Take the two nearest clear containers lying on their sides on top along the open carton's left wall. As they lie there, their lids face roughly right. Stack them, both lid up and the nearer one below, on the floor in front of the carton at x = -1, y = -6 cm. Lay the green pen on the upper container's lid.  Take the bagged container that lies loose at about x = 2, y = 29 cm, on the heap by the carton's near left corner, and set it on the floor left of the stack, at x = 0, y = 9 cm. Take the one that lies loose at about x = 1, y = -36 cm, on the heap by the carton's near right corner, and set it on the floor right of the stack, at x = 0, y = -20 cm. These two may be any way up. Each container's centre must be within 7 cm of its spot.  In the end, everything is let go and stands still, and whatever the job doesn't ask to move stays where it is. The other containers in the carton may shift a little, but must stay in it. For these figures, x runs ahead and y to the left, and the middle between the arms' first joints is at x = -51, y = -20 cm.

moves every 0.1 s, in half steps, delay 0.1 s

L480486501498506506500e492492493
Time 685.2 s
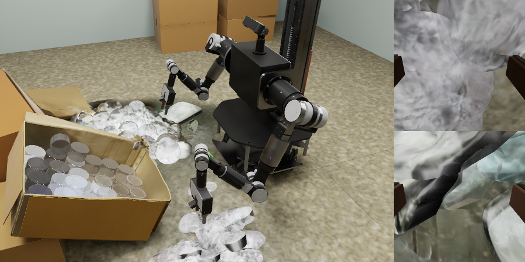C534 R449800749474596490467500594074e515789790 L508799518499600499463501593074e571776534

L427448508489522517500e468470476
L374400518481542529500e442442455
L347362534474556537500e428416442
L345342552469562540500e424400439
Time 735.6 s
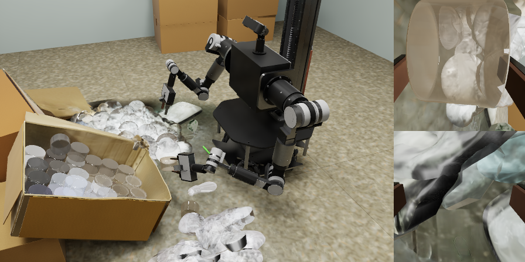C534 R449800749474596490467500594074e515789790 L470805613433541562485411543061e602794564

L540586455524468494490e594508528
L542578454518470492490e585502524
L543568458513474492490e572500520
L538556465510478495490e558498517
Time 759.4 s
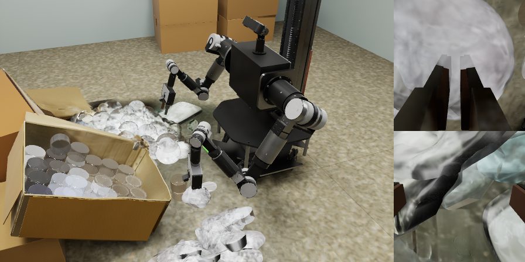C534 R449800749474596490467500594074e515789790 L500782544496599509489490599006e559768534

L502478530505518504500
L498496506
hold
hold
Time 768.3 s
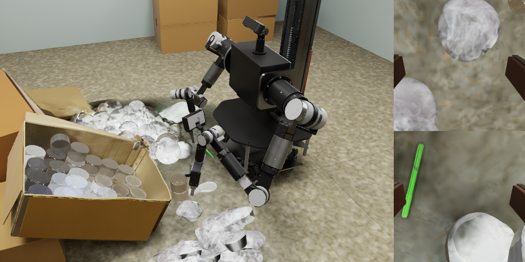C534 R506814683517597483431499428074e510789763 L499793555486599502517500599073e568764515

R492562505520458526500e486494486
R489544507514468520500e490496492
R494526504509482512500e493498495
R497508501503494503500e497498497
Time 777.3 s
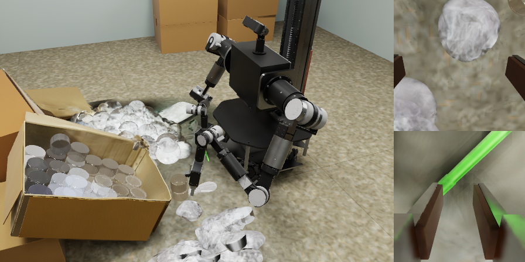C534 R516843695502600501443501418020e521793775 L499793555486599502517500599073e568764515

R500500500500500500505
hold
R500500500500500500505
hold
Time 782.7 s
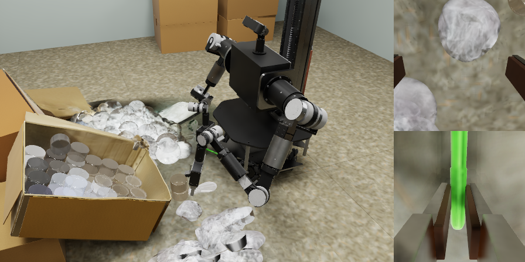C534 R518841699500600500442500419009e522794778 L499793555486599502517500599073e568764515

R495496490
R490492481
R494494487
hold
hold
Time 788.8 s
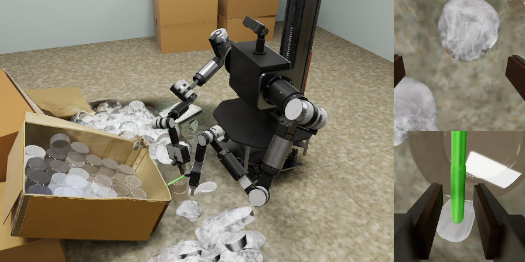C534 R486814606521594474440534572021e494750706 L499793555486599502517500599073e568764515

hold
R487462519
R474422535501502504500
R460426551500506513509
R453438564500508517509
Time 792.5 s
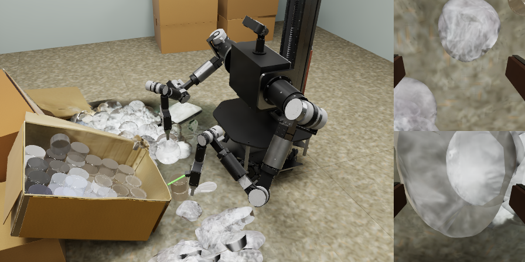C534 R460793668500600500477500597074e482763734 L499793555486599502517500599074e568764515

R502516501
R500520500e515514501
R500512500500500500495e513510498
R503502499500500500495
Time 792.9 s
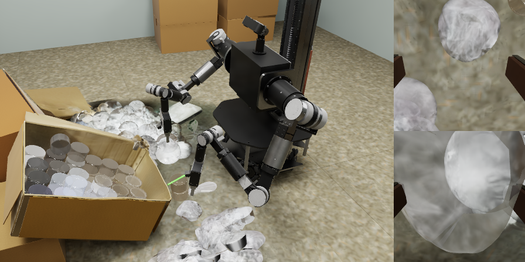C534 R460797668500600500477500597072e484765735 L499793555486599502517500599074e568764515

R500500500500500500489
R500500500500500500489
R500500500500500500489
R500500500500500500489
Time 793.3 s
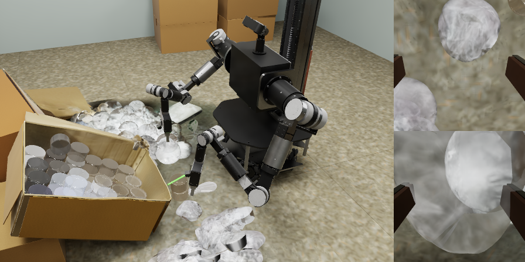C534 R460797668500600500477500597058e485766735 L499793555486599502517500599074e568764515

R500500500500500500489
R500500500500500500489
R500500500500500500489
R500500500500500500489
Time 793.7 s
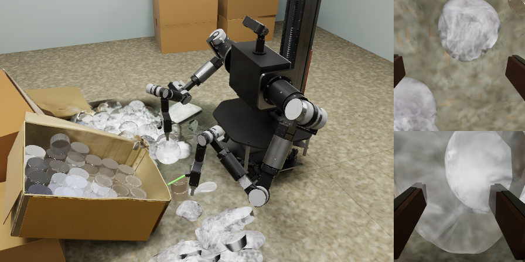C534 R460797668500600500477500597042e485766735 L499793555486599502517500599074e568764515

R500500500500500500489
R500500500500500500489
R500500500500500500489
R500500500500500500489
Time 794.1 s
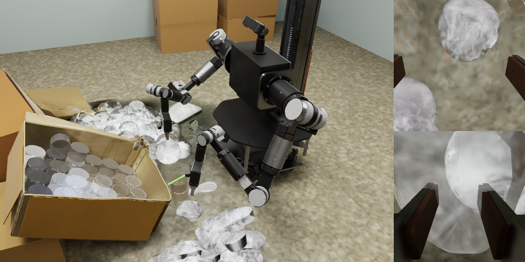C534 R460797668500600500477500597025e485766735 L499793555486599502517500599074e568764515

R500500500500500500489
R500500500500500500490
R500500500500500500492
R500500500500500500494
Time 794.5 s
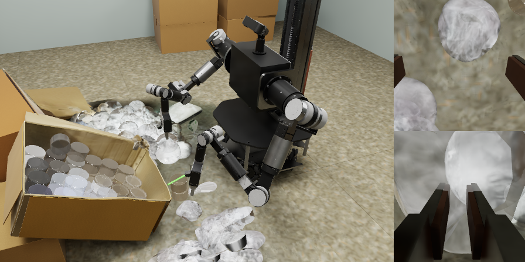C534 R460797668500600500477500597009e485766735 L499793555486599502517500599074e568764515

R500500500500500500495
R500500500500500500495
R500500500500500500495
R500500500500500500495
R503464486497496501505
R506430470495492502500
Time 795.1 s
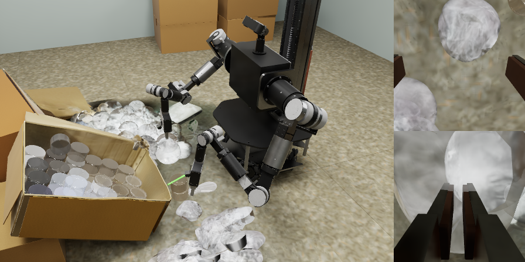C534 R460796667500600500477500597006e484765734 L499793555486599502517500599074e568764515

R510432444490484505500
R512444426487480508500
R513448422487480508500
R513448422487478508500
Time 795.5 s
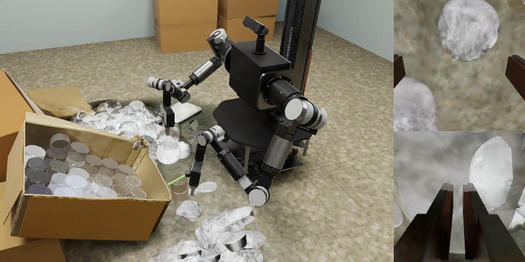C534 R462782654496600492465506593006e483758725 L499793555486599502517500599074e568764515

R513448422487478508500
R516448421485478507500
R509472457492488504500
R503494492
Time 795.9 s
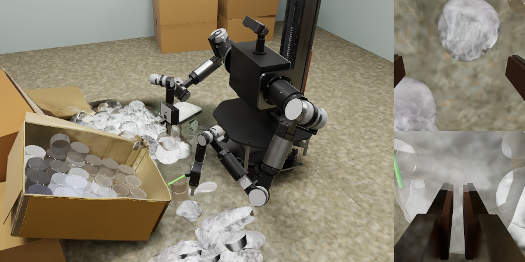C534 R465772638493598481450513586006e483751717 L499793555486599502517500599074e568764515

hold
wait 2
R493518491500502500500e510508497
R477570470499506496500e536524488
R470638459505508493500e565540479
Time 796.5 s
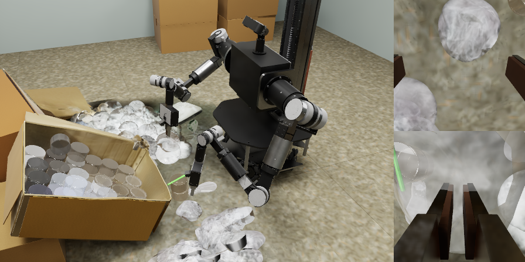C534 R463776636493598481451514586006e486752716 L499793555486599502517500599074e568764515

R486692469513504494500e584546473
R512710490517498495500e590542475
R535688509518492496500e580532480
R536620511514492497500e550516486
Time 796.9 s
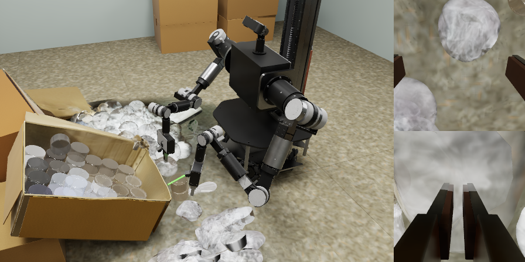C534 R461816631495599490452506588006e501760711 L499793555486599502517500599074e568764515

R519544505505496498500e519504494
R504506501
hold
hold
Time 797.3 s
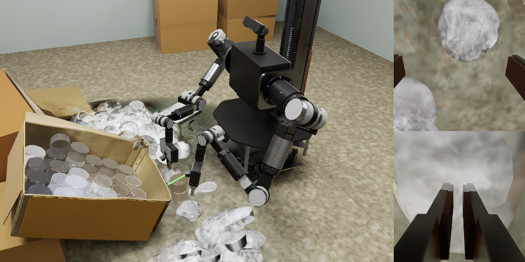C534 R464826632496600494450503587006e507762710 L499793555486599502517500599074e568764515

hold
R501508498
R501514498
R500514500
R499514502e484502509
R501508503500500500530e484502509
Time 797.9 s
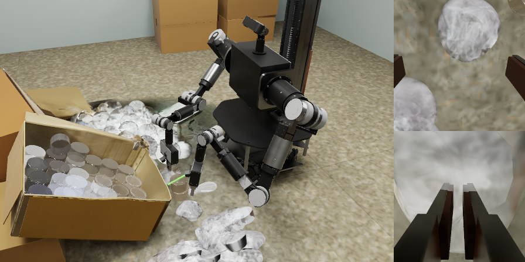C534 R464829631496600494450504587006e507762710 L499793555486599502517500599074e568764515

R497502503500500500530
R500500500500500500511
hold
hold
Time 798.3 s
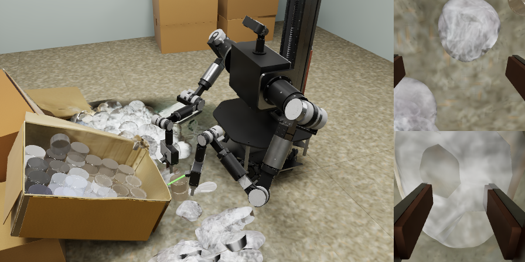C534 R464829632496600494450504586036e505762711 L499793555486599502517500599074e568764515

hold
R500454500
R500410500
R501398496489500502513
R507398498482500504513
R509402503482500504516e476510525
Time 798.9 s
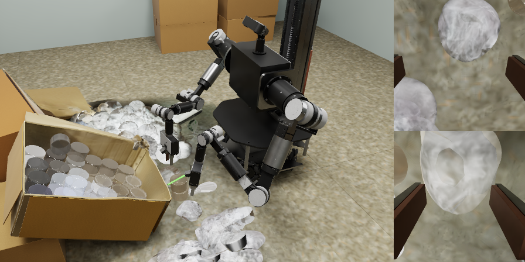C534 R465811632496599489450507586047e504762712 L499793555486599502517500599074e568764515

R508400501482500504513e467504526
R503400503481500506516
R508398503482500504513
R506444502490500503500
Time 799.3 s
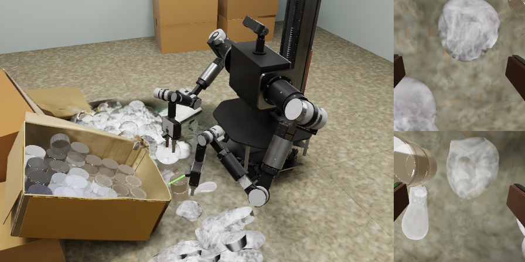C534 R467788632493596475449519584072e500763715 L499793555486599502517500599074e568764515

R499490497e489498507
R500500500e489498507
hold
hold
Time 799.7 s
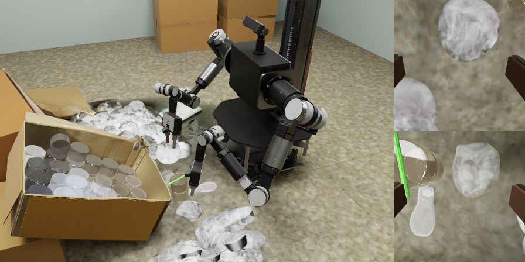C534 R468784632492596472449520584073e498763716 L499793555486599502517500599074e568764515

hold
hold
hold
hold
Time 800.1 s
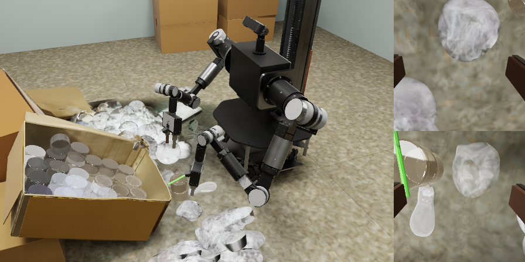C534 R468784632492596472449520584073e498762716 L499793555486599502517500599074e568764515

hold
hold
hold
hold
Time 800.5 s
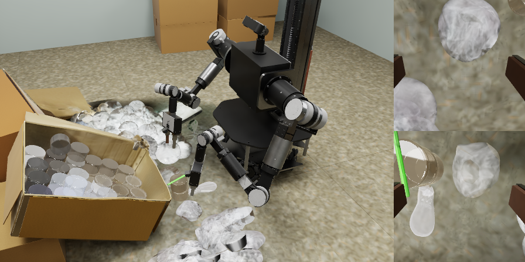C534 R468784632492596472449520584073e498762716 L499793555486599502517500599074e568764515

hold
hold
hold
hold
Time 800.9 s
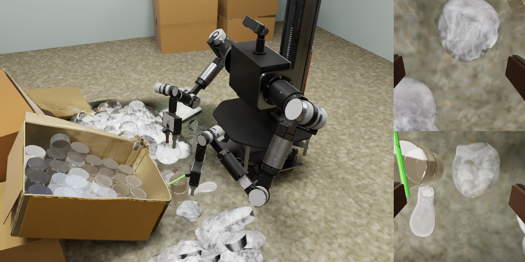C534 R468784632492596472449520584073e498762716 L499793555486599502517500599074e568764515

done
